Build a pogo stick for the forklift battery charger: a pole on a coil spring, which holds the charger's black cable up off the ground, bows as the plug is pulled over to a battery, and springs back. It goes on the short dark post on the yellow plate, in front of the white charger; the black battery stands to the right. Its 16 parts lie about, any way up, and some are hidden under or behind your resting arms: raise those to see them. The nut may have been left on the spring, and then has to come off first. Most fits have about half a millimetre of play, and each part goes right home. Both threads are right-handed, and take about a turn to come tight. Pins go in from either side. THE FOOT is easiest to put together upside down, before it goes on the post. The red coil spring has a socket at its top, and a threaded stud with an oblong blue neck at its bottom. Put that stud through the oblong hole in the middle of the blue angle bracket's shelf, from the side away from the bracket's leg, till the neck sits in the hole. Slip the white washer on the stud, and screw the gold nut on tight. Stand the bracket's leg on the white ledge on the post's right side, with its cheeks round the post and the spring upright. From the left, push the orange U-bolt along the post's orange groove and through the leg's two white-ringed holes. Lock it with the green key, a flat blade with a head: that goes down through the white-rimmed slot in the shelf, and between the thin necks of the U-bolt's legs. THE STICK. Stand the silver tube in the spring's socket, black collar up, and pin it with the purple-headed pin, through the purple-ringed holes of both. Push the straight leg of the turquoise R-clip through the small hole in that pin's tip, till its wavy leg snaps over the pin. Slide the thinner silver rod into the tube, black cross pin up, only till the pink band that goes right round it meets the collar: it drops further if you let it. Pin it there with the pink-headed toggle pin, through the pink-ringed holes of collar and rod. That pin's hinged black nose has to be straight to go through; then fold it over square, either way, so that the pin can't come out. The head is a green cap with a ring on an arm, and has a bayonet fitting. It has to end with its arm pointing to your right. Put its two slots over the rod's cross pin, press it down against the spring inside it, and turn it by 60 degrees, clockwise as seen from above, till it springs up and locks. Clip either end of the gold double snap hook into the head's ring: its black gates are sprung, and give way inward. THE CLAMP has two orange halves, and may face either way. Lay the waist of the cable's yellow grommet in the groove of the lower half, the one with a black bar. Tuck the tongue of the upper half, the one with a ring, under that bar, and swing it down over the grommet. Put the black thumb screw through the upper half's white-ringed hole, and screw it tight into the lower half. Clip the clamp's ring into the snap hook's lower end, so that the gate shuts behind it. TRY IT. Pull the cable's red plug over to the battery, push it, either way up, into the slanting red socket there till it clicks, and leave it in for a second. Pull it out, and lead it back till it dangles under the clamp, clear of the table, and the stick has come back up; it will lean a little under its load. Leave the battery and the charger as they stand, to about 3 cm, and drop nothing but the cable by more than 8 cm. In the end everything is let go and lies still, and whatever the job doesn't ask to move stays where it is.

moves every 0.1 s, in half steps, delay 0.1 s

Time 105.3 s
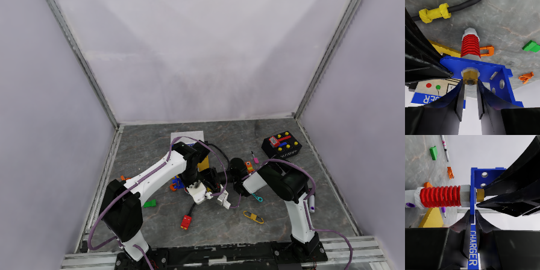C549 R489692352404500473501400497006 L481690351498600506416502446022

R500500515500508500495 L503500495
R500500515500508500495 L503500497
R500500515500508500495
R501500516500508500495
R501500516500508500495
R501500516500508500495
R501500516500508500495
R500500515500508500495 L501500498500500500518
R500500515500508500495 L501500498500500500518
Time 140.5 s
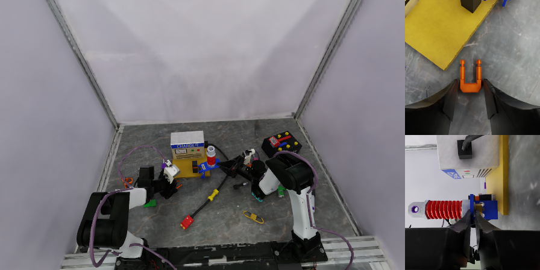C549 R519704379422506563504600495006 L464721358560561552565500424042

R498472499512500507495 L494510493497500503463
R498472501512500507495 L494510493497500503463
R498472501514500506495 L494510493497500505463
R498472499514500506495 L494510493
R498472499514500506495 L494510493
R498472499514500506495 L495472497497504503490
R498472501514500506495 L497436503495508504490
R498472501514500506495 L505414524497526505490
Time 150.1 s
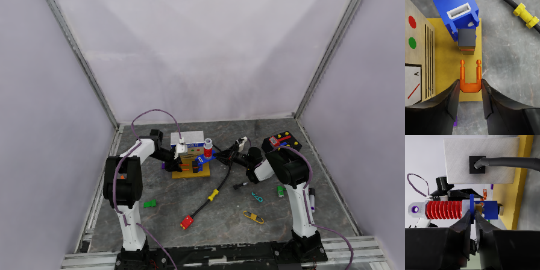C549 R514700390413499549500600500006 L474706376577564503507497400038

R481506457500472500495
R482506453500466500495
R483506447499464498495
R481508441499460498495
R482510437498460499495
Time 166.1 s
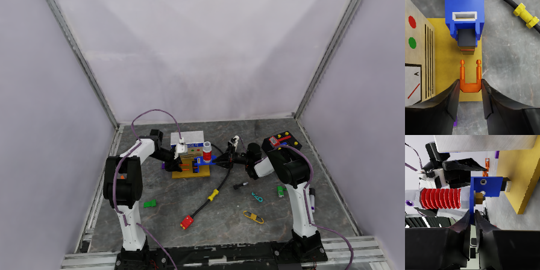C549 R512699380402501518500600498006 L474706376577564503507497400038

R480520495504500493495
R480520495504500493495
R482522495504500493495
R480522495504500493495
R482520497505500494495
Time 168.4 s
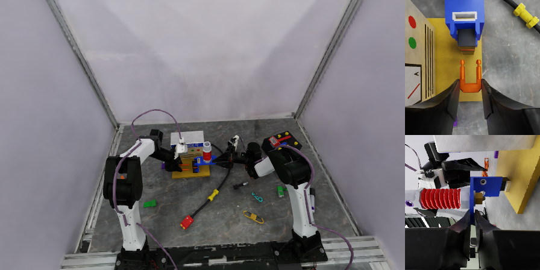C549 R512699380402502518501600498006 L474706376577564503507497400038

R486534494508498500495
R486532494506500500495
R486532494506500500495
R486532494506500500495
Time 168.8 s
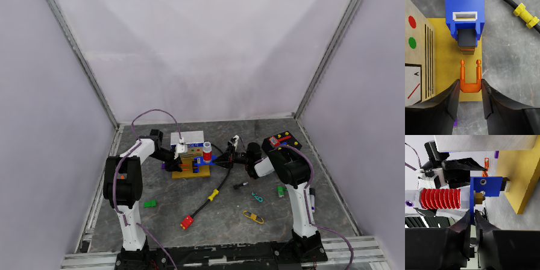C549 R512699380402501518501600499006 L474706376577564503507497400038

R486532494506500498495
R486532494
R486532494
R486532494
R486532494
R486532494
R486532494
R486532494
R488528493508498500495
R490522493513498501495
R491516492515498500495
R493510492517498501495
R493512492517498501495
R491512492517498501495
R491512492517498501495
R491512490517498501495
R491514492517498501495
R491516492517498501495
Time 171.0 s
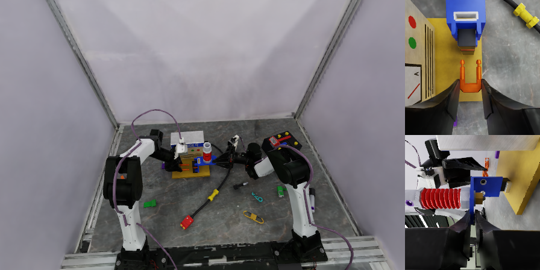C549 R512699380401500517500600501006 L474706376577564503507497400038

R490526495506500498495
R489528497
R489530497503500497495
R487530498501500498495
R487530498
R487532498
R487530498
R487530498
R487530498
R487530498
R487530498
R487530498
R487530498
R487530498
R487530498
R487530498
R487530498
R487530498
R487532498499500498495
R487532498
R487532498498500499495
R487532499
R489532499496500499495
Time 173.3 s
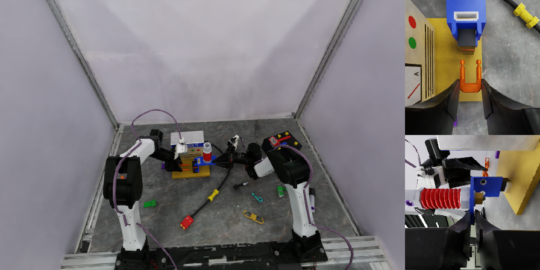C549 R512699379401500517500600502006 L474706376577564503507497400038

R487532499494500500495
R487532499494500500495
R487532499491500498495
R487532499491502498495
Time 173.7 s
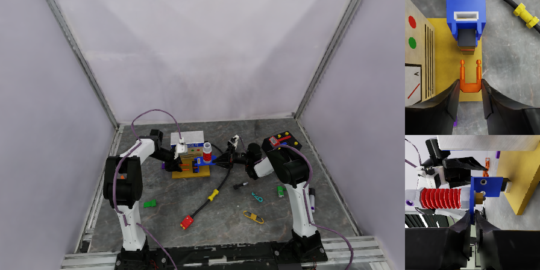C549 R512699380401499517499600502006 L474706376577564503507497400038

R487532499491502498495
R489532499491502498495
R489532499491502498495
R487532499491502498495
R487532499491502498495
R489532499491502498495
R489532499491502498495
R489532499491502498495
R487532499491502498495
R489532499491502498495
R489530499491502498495
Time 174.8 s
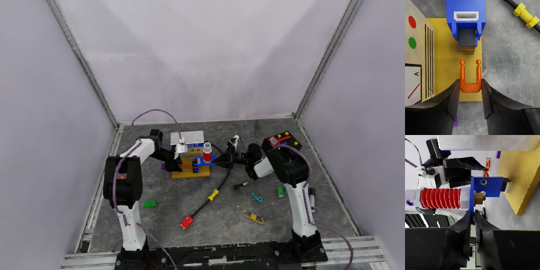C549 R512699380401498517499600502006 L474706376577564503507497400038

R489530499491502496495
R489530499491502496495
R489532499491502496495
R491526498493502498495
R493522498493502498495
R496518499496502499495
R498514499
R501510498498502501495
R504506499
R506506498
R508508498
R510508497
R512508499
R512508499
R512508499
R512510499
R510512499
R510514497
R510516497
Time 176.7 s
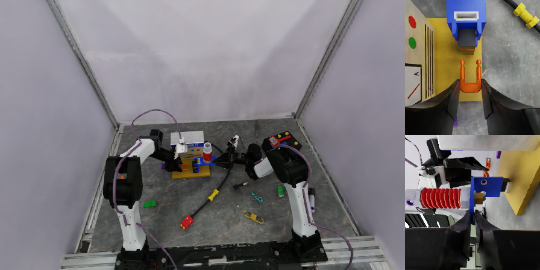C549 R512699380401498517498600502006 L474706376577564503507497400038

R510518497
R508520498
R508520500
R508518500
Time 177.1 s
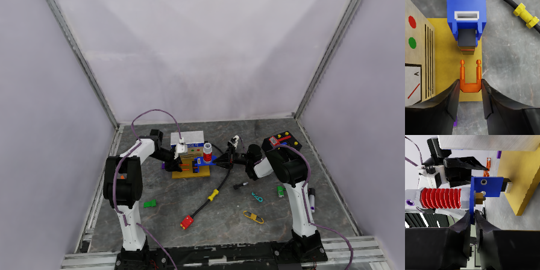C549 R512699379401497517498600503006 L474706376577564503507497400038

R508518500
R508518500
R508518500
R508518500
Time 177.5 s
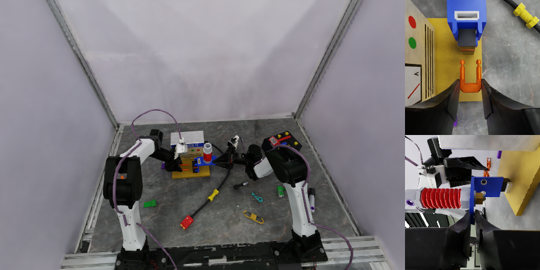C549 R512699379401497517497600503006 L474706376577564503507497400038

R506518500
R506516498
R503516497
R503516497
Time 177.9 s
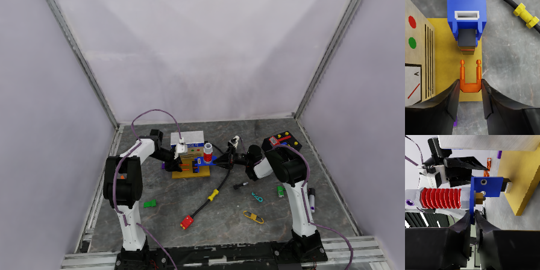C549 R512699379402496517497600503006 L474706376577564503507497400038

R501514498
R501512498
R501512498
R501512498
R499512498
R499510498
R499510498
R499508498
R499508498
R499508498
R499508498
R499508498
R499508498
R499508498
R499508498
R501506498
R502506499
R502506499
R499506498
R499506498
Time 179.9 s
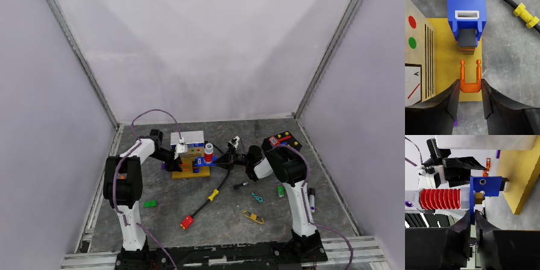C549 R513700379402497517497600502006 L474706376577564503507497400038

R499506498
R499506498
R499506498
R499506498
R502506499
R504506501498500501495
R504506501496500499495
R504506501
R506506500494500500495
R506506500494500500495
R509506502492500500495
R511506503492500500495
R511506503492500500495
R509506504492500500495
R509506504492500500495
R509506504492500500495
R509506504492500500495
R509504502492500500495
R509504502494500500495
R506496500
R500482500
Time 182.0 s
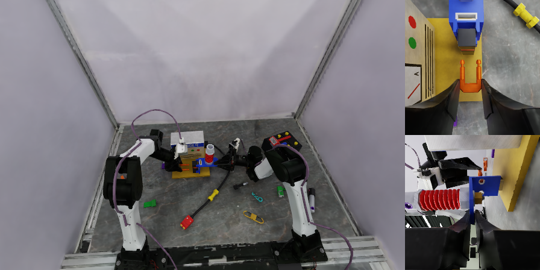C549 R514703380402499518499600498006 L474706376577564503507497400038

R500482500
R500484500
R500484500
R500484500
R498484499
R494484500
R492484500
R489484499
R487484499
R485484498
R481484499
R479484500
R481484499
R484484503
R482486501
R482490501
R480492502
R480494502
R479496500
R477498500502500499494
R477498500
R477498500
R477498500
R480498502
R480498502
R480498502
R484500501
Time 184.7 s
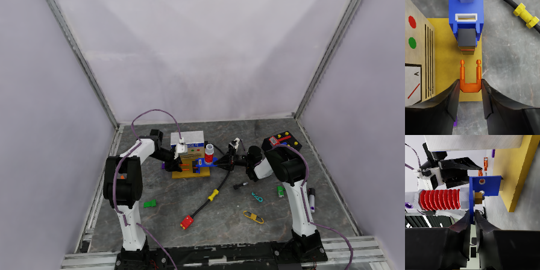C549 R514703380402499518499600497006 L474706376577564503507497400038

R484502501
R484502501
R484500501
R484502501
R484502501
R485502500
R485502500
R485502500
R485502500
R482500501
R479500500501500498495
R477500498
R475500499500500494495
R472498498500500494495
R476498496500500492495
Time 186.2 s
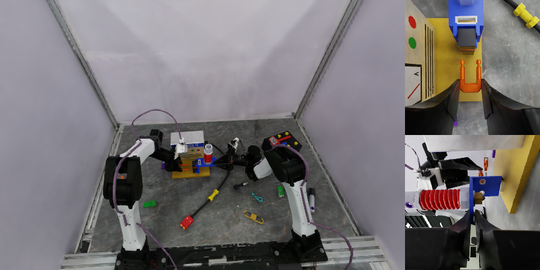C549 R513702380401499517499600498006 L474706376577564503507497400038

R476500496500500494495
R474500497500500494495
R474500497
R476502496
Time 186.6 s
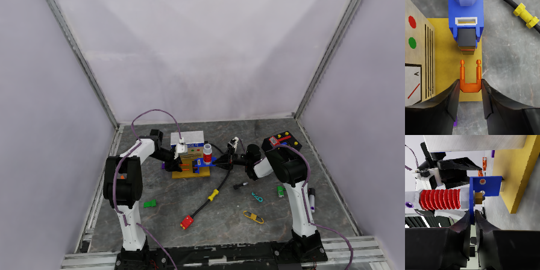C549 R512702380401501517501600498006 L474706376577564503507497400038

R476502496
R476502496
R476502496
R476502496
R476502496
R476502496
R476502496
R476502496
R476502496
R476502496
R476502496
R476502496 L505496503503498503490
R476502496 L508490506504498507490
R476502496 L513490509506496507490
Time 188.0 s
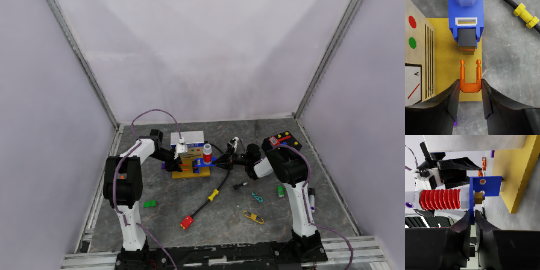C549 R512702380401502517501600498006 L474706376577564504507497400038

R476502496 L517490508506498507490
R476502496 L519488507506498507490
R476502496 L516488506506498505490
R476502496 L510488505506498505490
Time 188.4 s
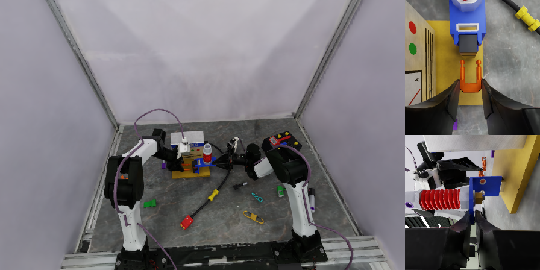C549 R512702380401502517501600498006 L476707377576565504507497400038

R476502496 L506488507507498504490
R476502496 L502488506507498504490
R476502496 L499488504507498502490
R476502496 L501488502505500503490
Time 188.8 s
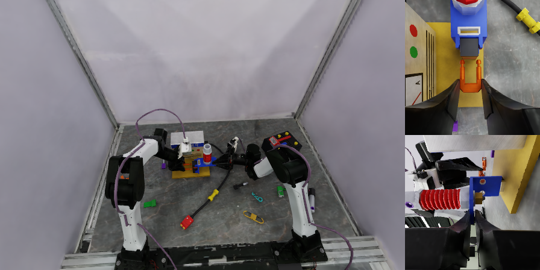C549 R512702380401502517501600498006 L477707377576565504508497400038

R476502496 L500488500505500503490
R476502496 L500488500
R476502496 L500490500
R476502496
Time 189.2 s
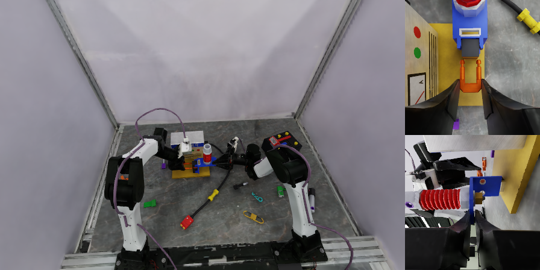C549 R512702380401502517501600498006 L477705378575566506508500400038

R476502496 L499504498
R476502496 L499508498
R476502496 L501506498
R476502496 L499506498
R476502496 L500504500
R476502496 L500504500
R476502496
R476502496
R476502496
R476502496 L504504501
R476502496 L508504500
R476502496 L511504501
R476502496 L513504501
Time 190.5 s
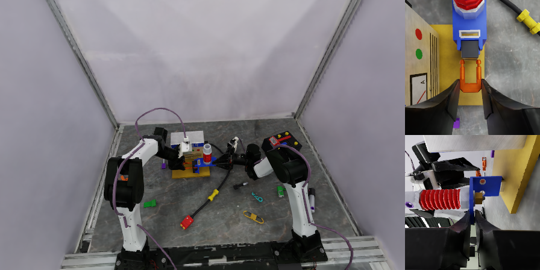C549 R512702380401502517501600498006 L478705377575566506508500400038

R476502496 L511506501
R476502496 L513506501
R476502496 L517504501
R476502496 L519504501
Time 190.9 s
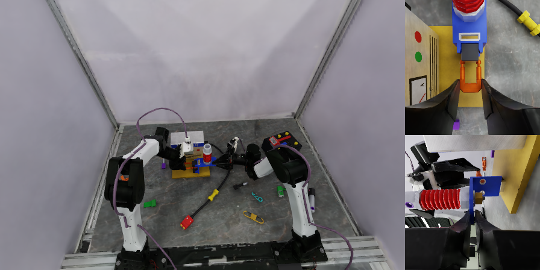C549 R512702380401502517501600498006 L478705377574567506508500400038

R476502496 L521504502
R476502496 L521502502
R476502496 L521502502
R476502496 L521502502
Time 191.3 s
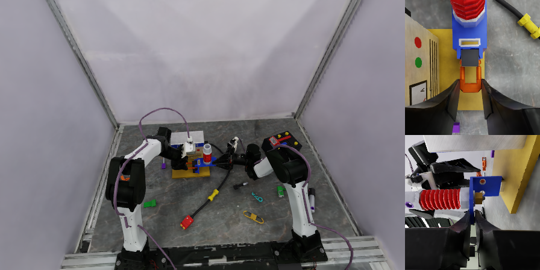C549 R512702380401502517501600498006 L481705378574567506508500400038

R476502496 L523502502
R476502496 L526502503
R476502496 L528502502
R476502496 L528500502
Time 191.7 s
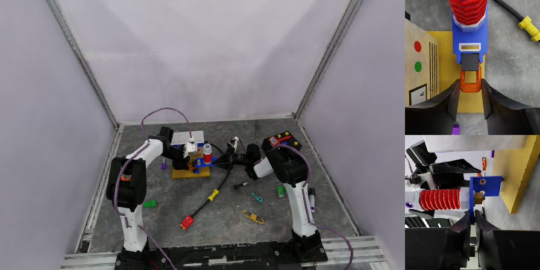C549 R512702380401502517501600498006 L482705378573568507509500400038

R476502496 L530500502
R476502496 L530500504
R476502496 L530500504
R476502496 L532500503500502494490
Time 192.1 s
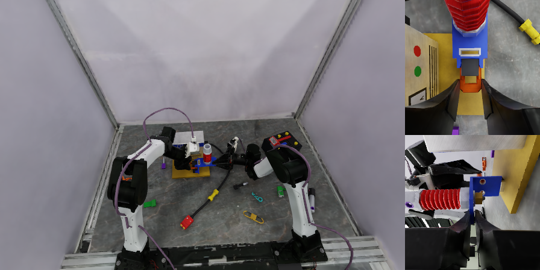C549 R512702380401502517501600498006 L484705378572569507509500400038

R476502496 L532500503500502494490
R476502496 L534498503500504494490
R476502496 L532498503502504493490
R476502496 L533498505503506495490
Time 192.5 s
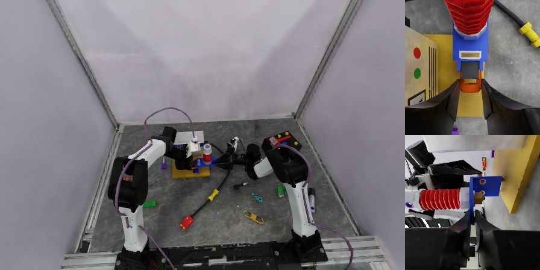C549 R512702380401502517502600498006 L485705378572569507511499401038

R476502496 L533498505505506494490
R476502496 L532498503505506494490
R476502496 L533498505505506494490
R476502496 L533498505505506494490
R476502496 L533498505505506494490
R476502496 L533498505505506494490
R476502496 L532498503505506494490
R476502496 L532498503505506494490
R476502496 L532500503505506494490
R476502496 L532498503505506494490
R476502496 L532498503505506494490
R476502496 L526498503504508493490
R476502496 L520500503504510493490
R476502496 L513498502504512491490
R476502496 L507500502503514489490
R476502496 L502498501503514489490
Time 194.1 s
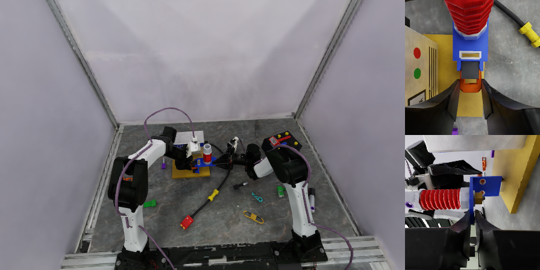C549 R512702380401502517502600498006 L485705378572569507510499401038

R476502496 L496498501502514487490
R476502496 L496498501501512489490
R476502496 L500498500500510492490
R476502496 L504498501498506492490
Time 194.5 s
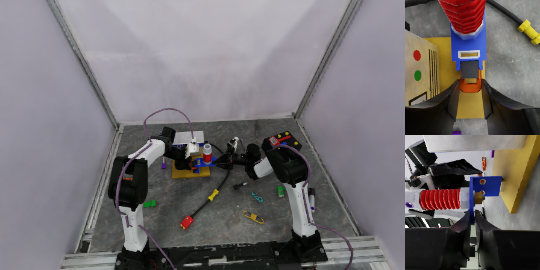C549 R512702380401502517502600498006 L485706378575566505505502400038

R476502496 L509496502496504495490
R476502496 L513496501496504495490
R476502496 L513498501496504495490
R476502496 L515498502496502495490
R476502496 L518498503496502495490
R476502496 L521496502496502495490
R476502496 L524496504496504495490
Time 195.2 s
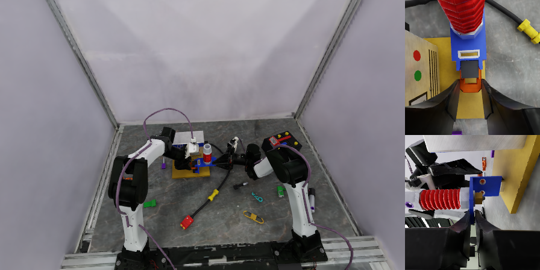C549 R512702380401502517502600498006 L485706378575566505505502400038

R476502496 L526498503496504495490
R476502496 L528498504496504495490
R476502496 L530498504498504494490
R476502496 L532498503498504494490
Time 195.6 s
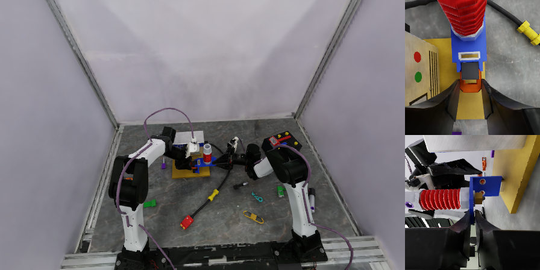C549 R512702380401502517502600498006 L485705378575566505505501400038

R476502496 L532498503498504494490
R476502496 L530498504500506494490
R476502496 L530498504500506494490
R476502496 L530498504500506494490
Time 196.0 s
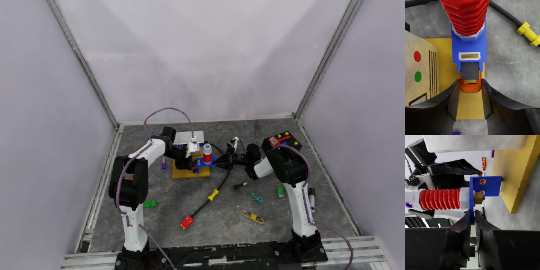C549 R512702380401502517502600498006 L486705378575566505506500400038

R476502496 L530498504500506494490
R476502496 L530498504501506496490
R476502496 L528498504503506495490
R476502496 L522496504502506493490
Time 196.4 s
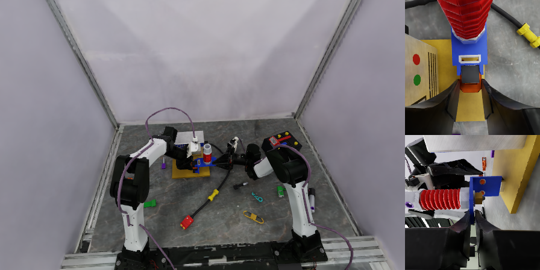C549 R512702380401502517502600498006 L487706378574567504506499400038

R476502496 L516494504502504493490
R476502496 L507494502502502493490
R476502496 L507494502503502495490
R476502496 L507494502503502495490
R476502496 L507496502503502495490
R476502496 L507496502503502495490
R476502496 L507496502503502495490
R476502496 L507496502503502495490
R476502496 L507496502503502495490
R476502496 L507496502503502495490
R476502496 L507496502503502495490
R476502496 L509496504
R476502496 L511496503
R476502496 L513496502
R476502496 L516496504
R476502496 L518496503503502497490
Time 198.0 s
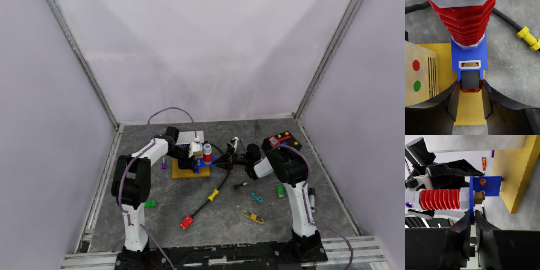C549 R512702380401502517502600498006 L489706378575566503505499400038

R476502496 L520496505
R476502496 L518494503
R476502496 L518496503
R476502496 L518496503
R476502496 L518496503
R476502496 L518496503
R476502496 L518496503
R476502496 L518496503
R476502496 L518496503
R476502496 L518496503
R476502496 L518496503
R476502496 L518496503
R476502496 L518494503
R476502496 L518496503
R476502496 L511496503
R476502496 L507496502
R476502496 L507496502504502499516
R476502496 L507496502504502499516
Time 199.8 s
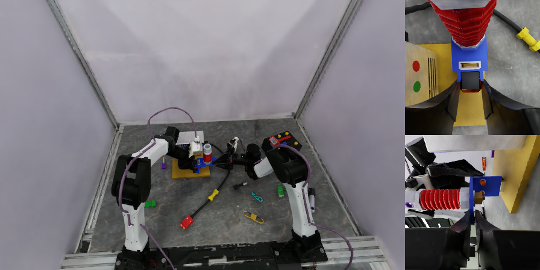C549 R512702380401502517502600498006 L489706378575566503505498400038

R476502496 L507496502504502499516
R476502496 L486502502500496506500
R476502496 L467510501495492512500
R476502496 L459514501494490514500
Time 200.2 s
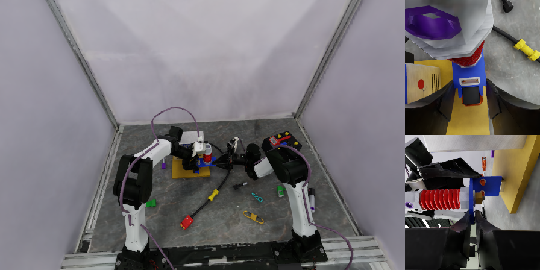C549 R512702380401502517502600498006 L495704378580560502500502400053

R476502496 L461514501494490516500
R476502496 L423494493495492518500
R476502496 L388474487495492520500
R476502496 L373460464496492537500
